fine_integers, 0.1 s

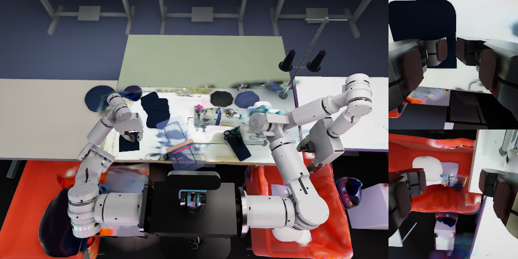R 258 -518 331, -3 -1 -100, 100 2 -3, 101. L 491 385 42, 0 0 -100, 12 -99 0, 26. Camera -129 -10 1393, 46 2 -89, 2 -100 -1
25805,-51821,33115,-21879,-22377,459,10100,49140,38542,4212,-31348,-1836,6,2593

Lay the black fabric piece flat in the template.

25794,-51825,33098,-21858,-22390,467,10100,49266,38610,4242,-31327,-1942,14,2428
